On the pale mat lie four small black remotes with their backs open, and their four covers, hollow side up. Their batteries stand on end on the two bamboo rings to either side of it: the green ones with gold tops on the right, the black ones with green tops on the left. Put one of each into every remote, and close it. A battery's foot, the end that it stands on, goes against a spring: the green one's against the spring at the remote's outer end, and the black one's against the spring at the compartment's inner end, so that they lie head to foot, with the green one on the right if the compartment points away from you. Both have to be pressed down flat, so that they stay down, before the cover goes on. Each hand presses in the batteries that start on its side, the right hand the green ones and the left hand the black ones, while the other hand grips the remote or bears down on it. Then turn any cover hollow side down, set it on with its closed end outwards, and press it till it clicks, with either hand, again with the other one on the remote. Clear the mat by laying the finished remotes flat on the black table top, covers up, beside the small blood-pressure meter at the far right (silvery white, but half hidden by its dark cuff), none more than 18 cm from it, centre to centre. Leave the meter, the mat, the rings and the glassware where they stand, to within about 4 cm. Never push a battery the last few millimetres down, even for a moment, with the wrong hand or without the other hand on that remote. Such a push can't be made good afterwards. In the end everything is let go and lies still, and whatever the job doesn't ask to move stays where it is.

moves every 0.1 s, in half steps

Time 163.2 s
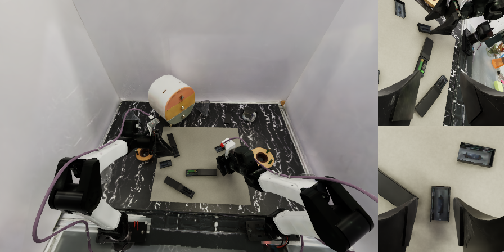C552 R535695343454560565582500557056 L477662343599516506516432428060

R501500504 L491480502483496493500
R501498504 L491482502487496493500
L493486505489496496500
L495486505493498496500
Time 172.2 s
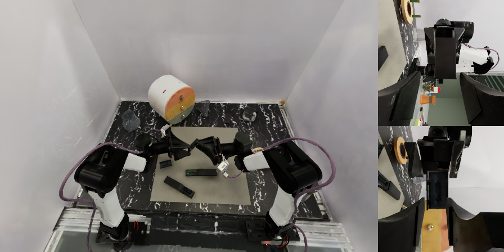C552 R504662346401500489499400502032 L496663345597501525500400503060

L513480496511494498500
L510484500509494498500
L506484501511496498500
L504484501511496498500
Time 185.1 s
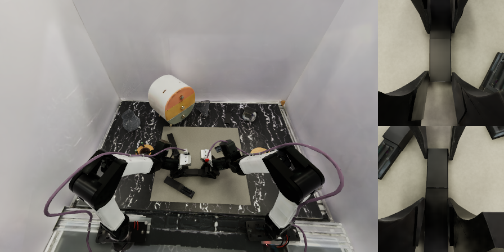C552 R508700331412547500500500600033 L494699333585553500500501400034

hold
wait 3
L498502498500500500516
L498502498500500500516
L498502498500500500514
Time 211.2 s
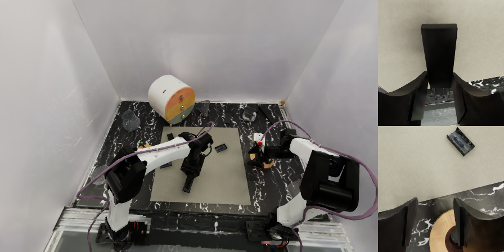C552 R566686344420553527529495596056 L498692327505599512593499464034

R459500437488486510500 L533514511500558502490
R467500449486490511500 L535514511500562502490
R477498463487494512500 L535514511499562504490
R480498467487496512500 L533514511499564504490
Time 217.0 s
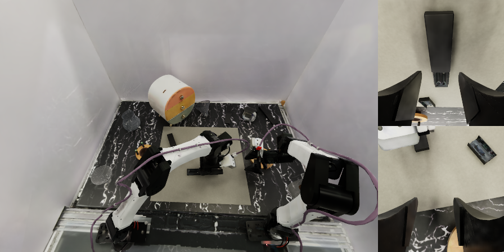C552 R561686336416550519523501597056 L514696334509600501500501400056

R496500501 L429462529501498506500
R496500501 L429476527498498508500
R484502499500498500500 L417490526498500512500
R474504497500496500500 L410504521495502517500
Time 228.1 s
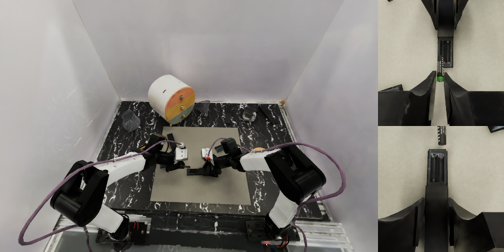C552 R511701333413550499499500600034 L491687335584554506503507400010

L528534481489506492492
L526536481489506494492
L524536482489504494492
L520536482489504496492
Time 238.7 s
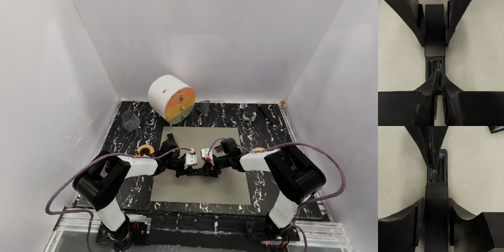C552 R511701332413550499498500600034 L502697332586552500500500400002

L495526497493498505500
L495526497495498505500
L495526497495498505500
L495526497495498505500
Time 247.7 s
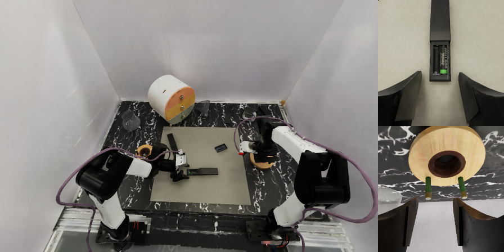C552 R593687345514599507501493600054 L495700333592540503502501400056

R516532469483496493500
R514526472485498493500
R510516482489498496500
R505504495
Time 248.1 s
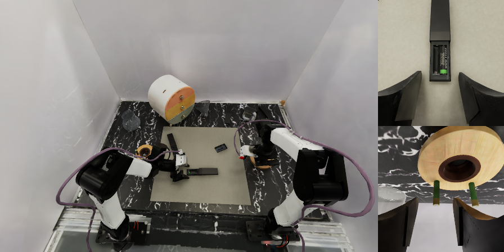C552 R594691341517599501500499600054 L495700333592540503502501400056

hold
hold
hold
hold
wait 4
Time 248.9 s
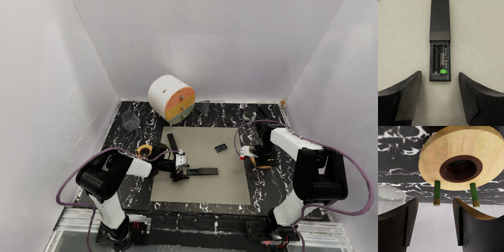C552 R595691341517598500499500600054 L495700333592540503502501400056

hold
R499498504
R499498504
R499498504502500500460 L500498502500500500462
R499498504502500500460 L500498502500500500462
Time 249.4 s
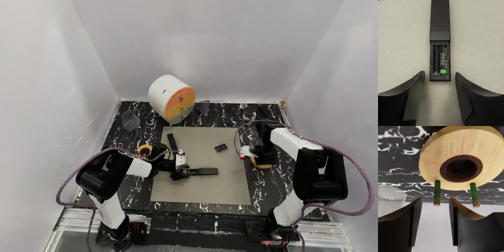C552 R595691341517598500499500600029 L495700333592540503502501400040

R499498504502500500460 L500500500500500500473
R500498502502500500484 L500498500500502500486
R498500502502500500491 L500500500500500500486
R498500502502500500492 L500500500500500500486
R498500500502500500492
R499484504504500501492
R498468510506500501492
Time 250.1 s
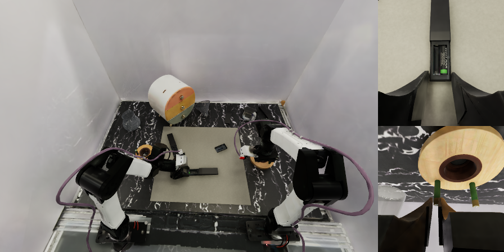C552 R595691341517598500499500600009 L495700333592540503502501400034

R494452509508500502492
R491440506507500504492
R470442496504498511492
R453448489500498518492
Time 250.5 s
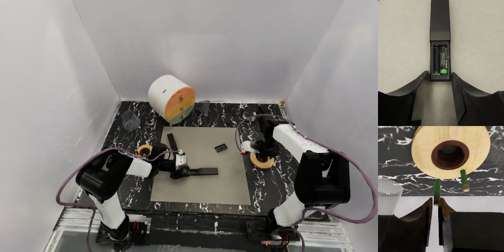C552 R594683344516599504499496600009 L495700333592540503502501400034

R426468483498498530492
R406484479497498538492
R412494479497500536492
R408500480497502538492
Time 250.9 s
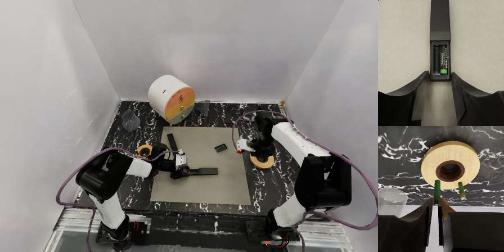C552 R585681343503600503497497600009 L495700333592540503502501400034

R404504479496504542492
R406506479496504540492
R398506480497502544492
R394508477497502546492
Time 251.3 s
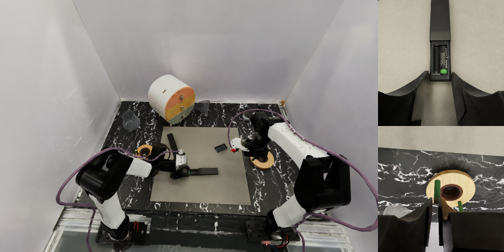C552 R572681341485599502497498600009 L495700333592540503502501400034

R401510476495502544492
R396512477495504546492
R392512481497504548492
R397510484497504546492
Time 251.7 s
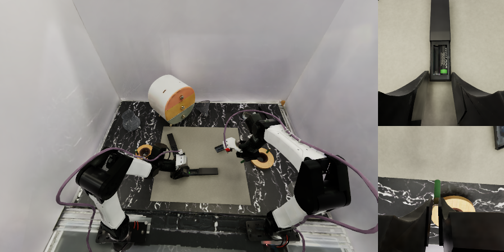C552 R561683339469595500497499600009 L495700333592540503502501400034

R393506485499502549492
R388504488500502551492
R396504488501502547492
R391502486500502549492
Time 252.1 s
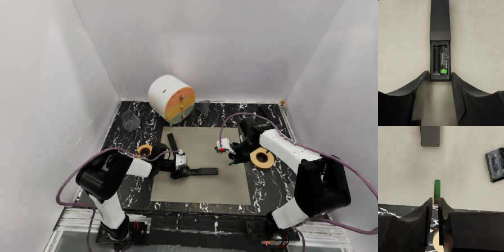C552 R546685337451587499498500600009 L495700333592540503502501400034

R388498490500502551492
R396496492499502549492
R391496493498502551492
R389498492498502553492
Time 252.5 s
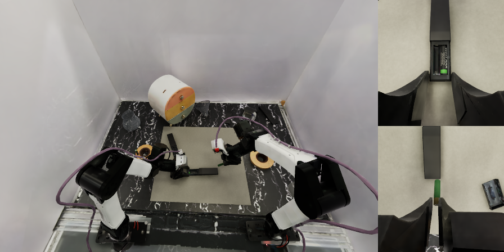C552 R535686336437578499498500600009 L495700333592540503502501400034

R394498489498500551492
R392502489498500551492
R395502494499500549492
R409502496498500542492
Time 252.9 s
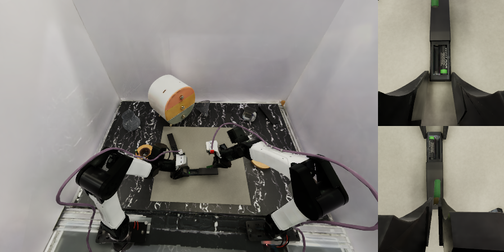C552 R521688334423564500500500600009 L495700333592540503502501400034

R419504496497498534492
R429506498498498528492
R438508494499498524492
R451510490498498520492
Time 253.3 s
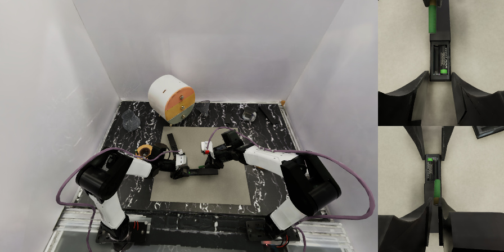C552 R512690335417556500500499600009 L495700333592540503502501400034

R461510490497498516492
R467508493497496514492
R469512490498496512492
R472514486496496509492
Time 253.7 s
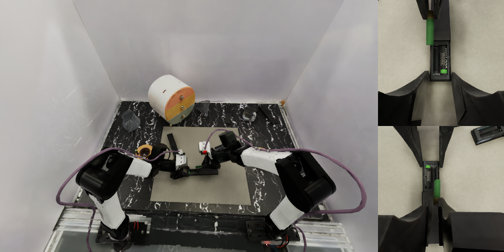C552 R509691336416554501501499600009 L495700333592540503502501400034

R476512485496496509492
R476512485496496507492
R478516486496496507492
R481514484497496505492
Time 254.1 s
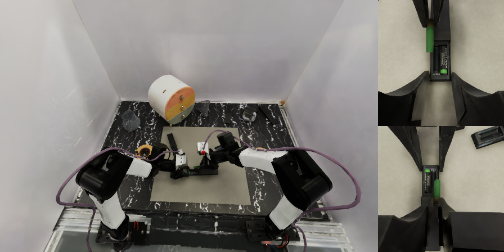C552 R507692336415552501500499600009 L495700333592540503502501400034

R485512485497496505492
R491508486497498505492
R493508486497498505492
R493508484497498505492
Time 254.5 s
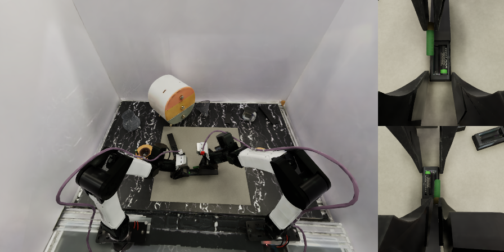C552 R506692335415552501501499600009 L495700333592540503502501400034

R493508484497496504492
R493506486497496504492
R491502492
R495500495
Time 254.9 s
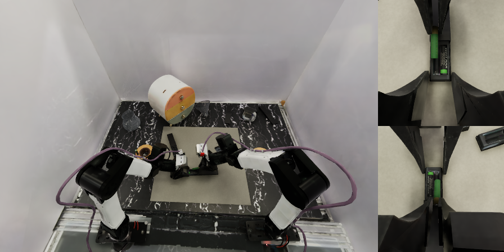C552 R505693334414551500500500600009 L495700333592540503502501400034

R499500496
hold
hold
hold
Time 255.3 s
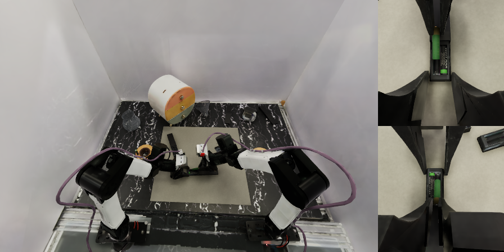C552 R505693334414550499499501600009 L495700333592540503502501400034

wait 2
R498502500
R496504499
R492510500
R490514500
R492512500
R491512502
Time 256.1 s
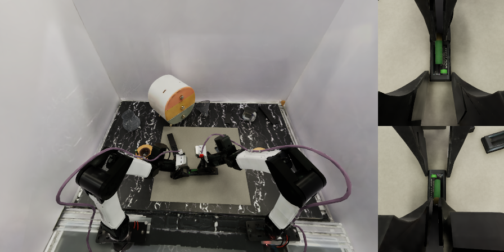C552 R504695333414550497498502600009 L495700333592540503502501400034

R491510506
R490510508
R490512508
R495508507
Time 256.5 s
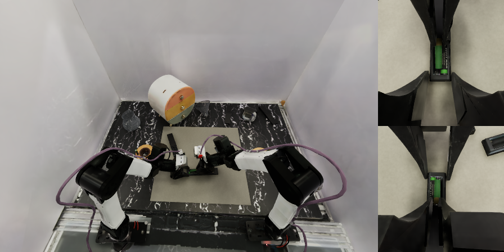C552 R502696333413549497497501600009 L495700333592540503502501400034

R497506505
R501506506
R501506506
R501506506
R501506506
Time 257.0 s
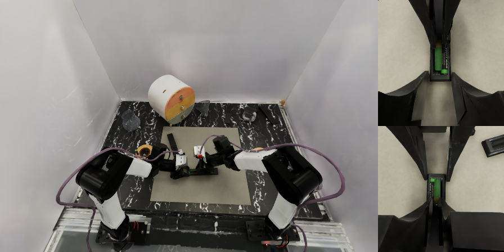C552 R502696333413549497497501600009 L495700333592540503502501400034

R503506507
R501504504
R501502504
hold
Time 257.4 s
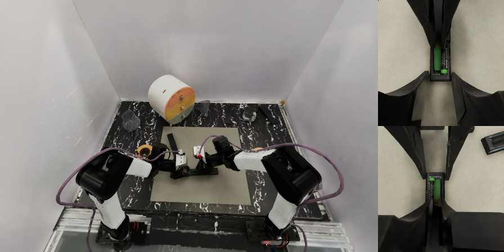C552 R502697333414550498499501600009 L495700333592540503502501400034

hold
hold
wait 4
R500498502500498502514
R500498502500498502506
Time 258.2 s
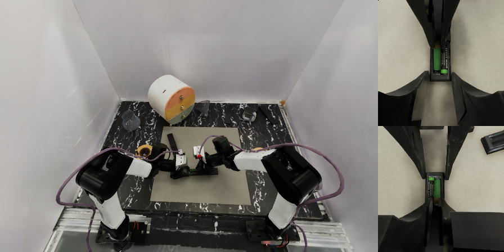C552 R502697333414551499499501600014 L495700333592540503502501400034

R500498500500498502505
R496496497
R496494497
R496494499
R498494500
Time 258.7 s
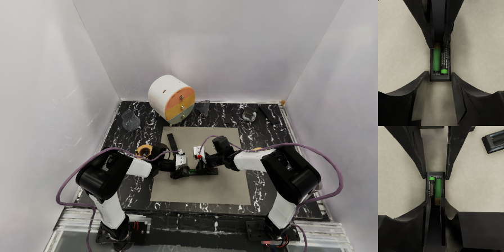C552 R502697333414551498499501600015 L495700333592540503502501400034

R498494500502498502493
R498494500502498500493
R498496502
R498496502
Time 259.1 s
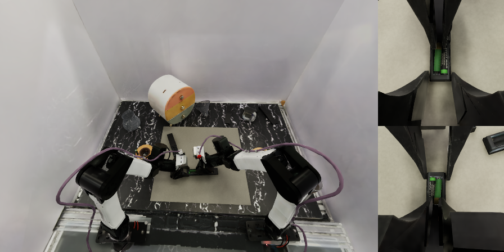C552 R502697333414550498498502600009 L495700333592540503502501400034

R500496502
hold
R498502500
R496504499500500500500
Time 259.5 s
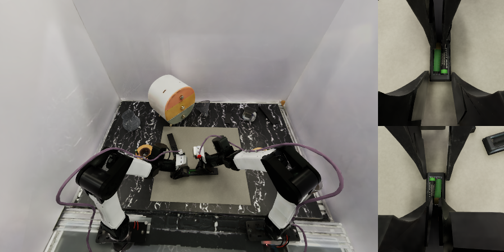C552 R502697333414550497498501600009 L495700333592540503502501400034

R492510498
R490514500498500498500
R488516500496502497500
R486520499
R488518498
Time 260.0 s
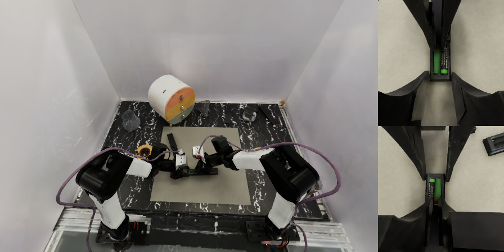C552 R501698333414551497497502600009 L495700333592540503502501400034

R488518498
R488516498
R488516498
R488516498
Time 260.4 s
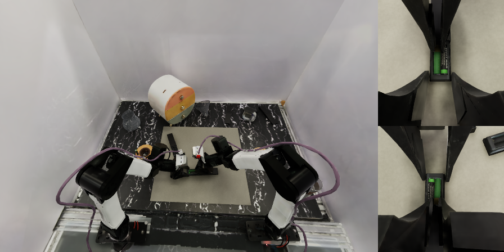C552 R501698333414551497498502600009 L495700333592540503502501400034

R490516498
R491514496
R491514496
R493514496
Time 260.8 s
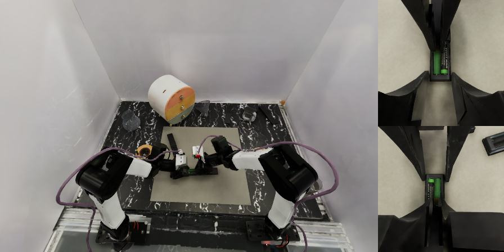C552 R501698334414550497498502600009 L495700334592540503503501400034

R493514496
R493514496498500498507
R493514496498500498507
R493514495498500498506
R500516492
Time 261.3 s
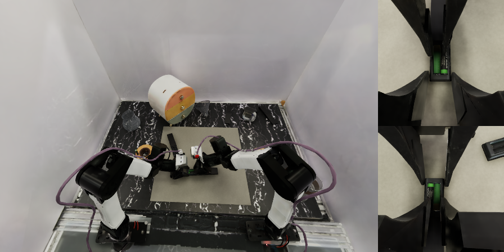C552 R499698334413549497497501600015 L495700334592540503503501400034

R505516495495502495500
R507516495495504495500
R506498499498504498500
R504482503504504501500
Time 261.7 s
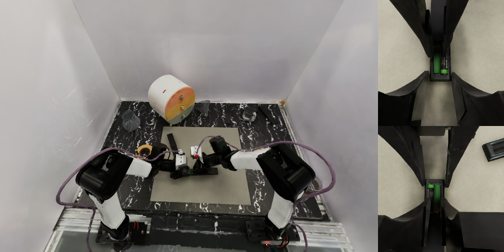C552 R499698334413549497497501600016 L495700334592540503503501400034

R501468504508502502500
R501456506511502504500
R501462506509502504500
R503468505507500504500
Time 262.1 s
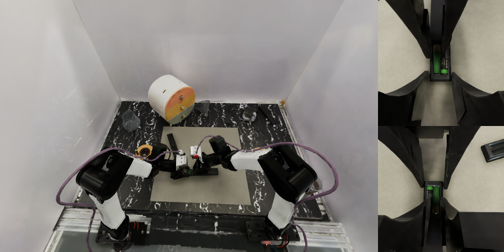C552 R498697334413550498498500600016 L496700333592540502502501400034

R503474505507500504500 L497500504
R503474505505500505500 L497500504
R501474506507500505500 L497500504
R501472506507500505500 L497500504
R501472504507500505500 L497500504
R501474506507500505500 L497500504
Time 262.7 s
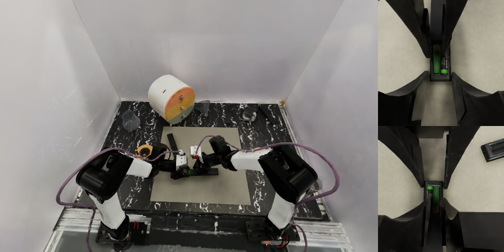C552 R499697334413550498498500600016 L496700333592540502502501400034

R501474504507500505500
R502480502505500503500
R502490500
hold
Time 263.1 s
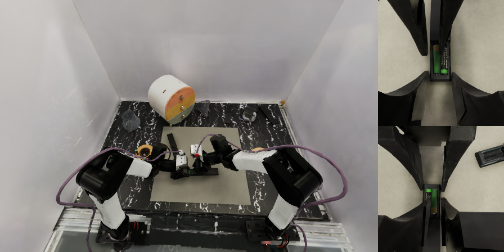C552 R498693334412548500498497600016 L496700333592540502502501400034

R503506496
R501506496
R500506498
hold
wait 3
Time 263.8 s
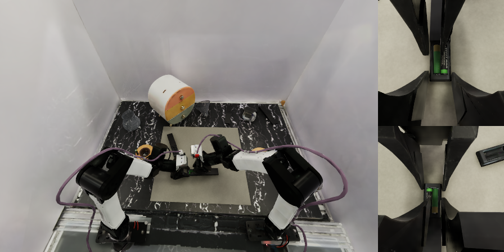C552 R498693334413548500498497600016 L496700333592540502502501400034

R500502500500500500491
R500502500500500500491
R500512498496500499494
R503522496495500497500
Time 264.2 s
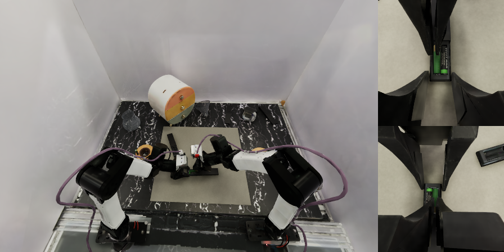C552 R498693334413549500498498600004 L496700333592540502502501400034

R505532495493500495500
R506540491489500494500
R506540491489500494500
R506538491491500494500
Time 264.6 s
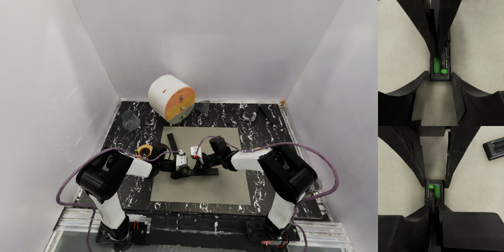C552 R499698333414551498498501600003 L496700333592540502502501400034

R505528495493500496500
R505524495495500497500
R505524495495500497500
R505524495495500495500
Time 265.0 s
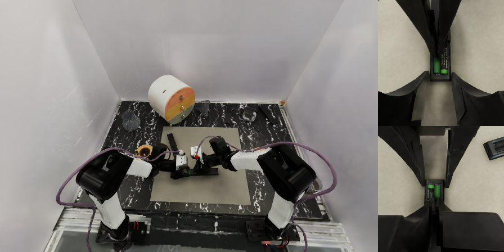C552 R499698333414550497498502600003 L496700333592540502502501400034

R505524495495500495500
R505524495495500495500
R502506498498500498500
R502490502502502498500
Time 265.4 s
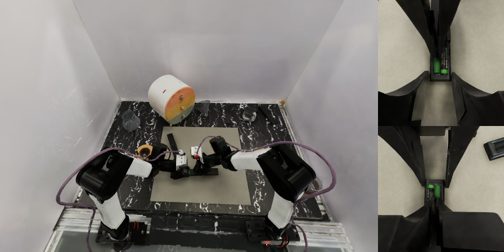C552 R499698333413549497497502600003 L496700333592540502502501400034

R502472511508502502500
R503454517511504504500
R511446529511504504500
R515442538511502504500
R518452542508502502500
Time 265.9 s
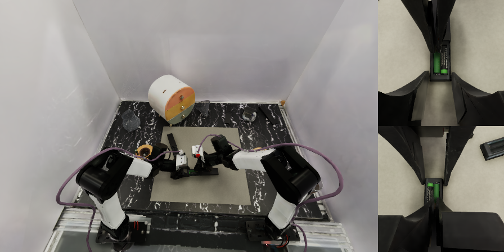C552 R500696334413550498498501600003 L496700333592540502502501400034

R516458544
R510462533504500503500
R507468524
R506472522500498502500
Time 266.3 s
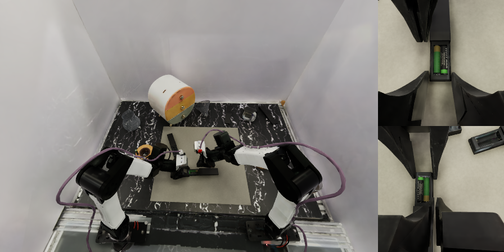C552 R503694338414551500500501600003 L496700333592540502502501400034

R506470524
R505472525502496502500
R504478521
R501482515
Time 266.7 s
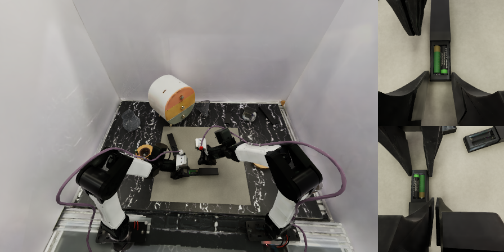C552 R505693341415552499500501600003 L496700333592540502502501400034

R498482510
R496480509
R494480511
R493478513501498506500
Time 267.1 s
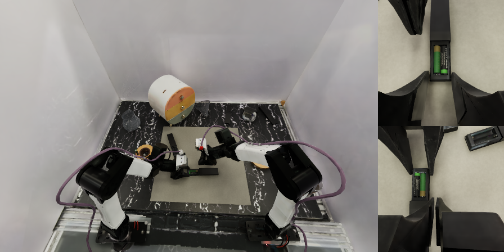C552 R505692341415552498499502600003 L496700333592540502502501400034

R493480513
R496488507
hold
hold
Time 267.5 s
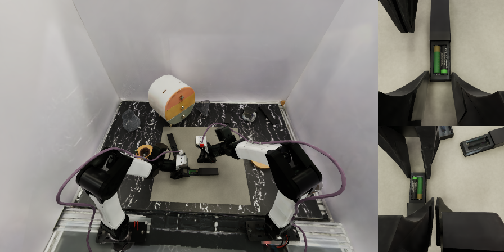C552 R504690342413550498498501600003 L496700333592540502502501400034

hold
hold
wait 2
L500484500500500500528
L500468500500500500528
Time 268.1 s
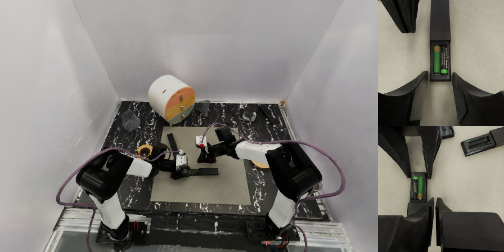C552 R504690342413550498498501600003 L496700333592540502502501400036

L500468500500500500524
L500470500
L500476498
L499486496
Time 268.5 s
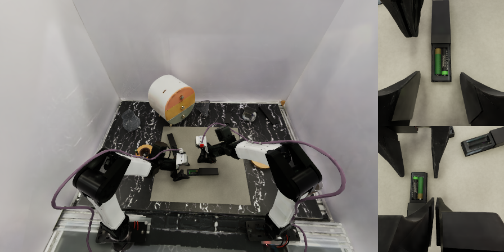C552 R504690342413550498498501600003 L496698333592540502502501400061

L498486498
L498486498
R506490501502502500500 L500486500
R512482502504502501500 L500490498
